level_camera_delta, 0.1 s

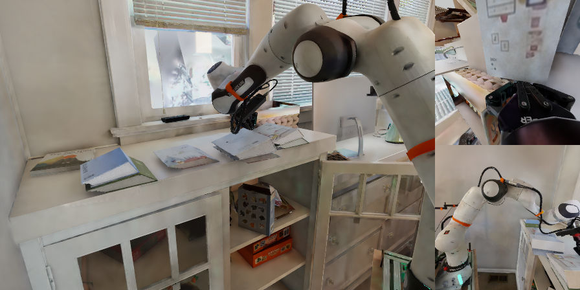R 146 255 1052, 46 82 35, -72 57 -39, 0. Camera 277, -1 27 96, 100 3 0

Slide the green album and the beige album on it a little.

R552499477497491505500
